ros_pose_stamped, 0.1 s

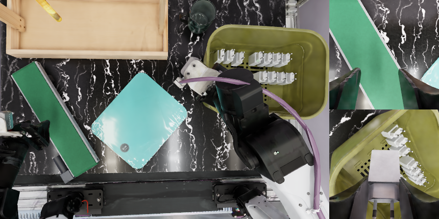R 390 -171 245, 62 7 -78, 69 -52 50, 36. L 290 354 169, 81 0 -59, 0 -100 0, 51. Camera 313 0 741, 1 -4 -100, -2 -100 4
right_pose: {position: {x: 0.3899, y: -0.1713, z: 0.2453}, orientation: {x: 0.817, y: 0.472, z: 0.303, w: 0.132}}
right_gripper: {position: 0.0360}
left_pose: {position: {x: 0.2905, y: 0.3543, z: 0.1691}, orientation: {x: -0.891, y: -0.001, z: -0.453, w: 0.000}}
left_gripper: {position: 0.0509}

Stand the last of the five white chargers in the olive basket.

right_pose: {position: {x: 0.4024, y: -0.2000, z: 0.2608}, orientation: {x: 0.797, y: 0.514, z: 0.295, w: 0.118}}
right_gripper: {position: 0.0246}
left_pose: {position: {x: 0.2908, y: 0.3545, z: 0.1691}, orientation: {x: -0.891, y: 0.000, z: -0.453, w: 0.000}}
left_gripper: {position: 0.0507}
